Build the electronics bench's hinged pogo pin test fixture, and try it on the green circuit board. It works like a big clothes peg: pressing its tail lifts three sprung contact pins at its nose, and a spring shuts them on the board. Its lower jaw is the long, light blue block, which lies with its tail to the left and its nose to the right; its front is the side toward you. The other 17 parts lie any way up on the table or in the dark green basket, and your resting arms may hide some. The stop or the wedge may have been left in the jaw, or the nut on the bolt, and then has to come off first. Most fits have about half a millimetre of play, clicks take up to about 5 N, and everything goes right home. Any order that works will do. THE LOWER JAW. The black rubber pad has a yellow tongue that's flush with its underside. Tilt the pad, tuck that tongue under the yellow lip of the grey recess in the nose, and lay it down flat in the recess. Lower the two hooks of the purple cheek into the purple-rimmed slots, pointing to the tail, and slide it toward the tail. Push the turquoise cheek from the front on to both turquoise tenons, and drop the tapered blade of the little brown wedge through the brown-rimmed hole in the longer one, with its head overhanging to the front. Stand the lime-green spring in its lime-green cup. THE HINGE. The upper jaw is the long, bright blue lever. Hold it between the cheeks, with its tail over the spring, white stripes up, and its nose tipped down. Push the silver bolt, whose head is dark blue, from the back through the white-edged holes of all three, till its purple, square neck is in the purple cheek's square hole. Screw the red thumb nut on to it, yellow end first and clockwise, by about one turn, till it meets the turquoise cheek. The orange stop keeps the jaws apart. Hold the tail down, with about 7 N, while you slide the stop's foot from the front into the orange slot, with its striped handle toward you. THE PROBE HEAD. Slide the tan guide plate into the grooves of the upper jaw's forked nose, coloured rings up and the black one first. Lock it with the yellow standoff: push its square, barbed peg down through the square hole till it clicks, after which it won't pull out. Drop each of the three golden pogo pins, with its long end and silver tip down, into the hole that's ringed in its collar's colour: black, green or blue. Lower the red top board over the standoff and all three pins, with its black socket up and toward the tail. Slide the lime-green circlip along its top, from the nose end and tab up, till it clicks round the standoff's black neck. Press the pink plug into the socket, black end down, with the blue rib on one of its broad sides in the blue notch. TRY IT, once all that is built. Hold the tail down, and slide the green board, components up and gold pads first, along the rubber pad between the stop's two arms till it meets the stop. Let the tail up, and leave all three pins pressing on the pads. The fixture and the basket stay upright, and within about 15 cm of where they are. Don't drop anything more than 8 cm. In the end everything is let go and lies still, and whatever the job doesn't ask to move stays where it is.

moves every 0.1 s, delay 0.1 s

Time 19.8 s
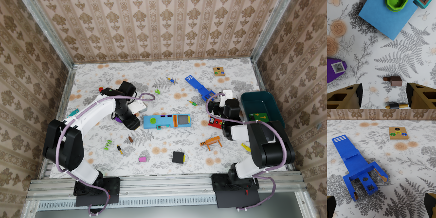C561 R560715381497543590600498504093 L449713348514599504566494425047

L459505477492484511500
L456505476491482512500
L455505476491481512500
L449509474490477513500
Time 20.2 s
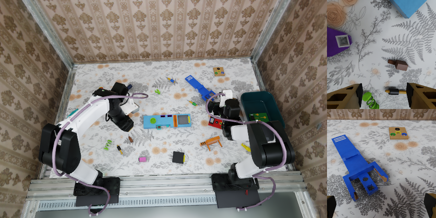C561 R560715381497543590600498504093 L439713344508600500578494438047

L450510473489477514500
L462508476491483512500
L468509477491485511500
L470510477491485510500
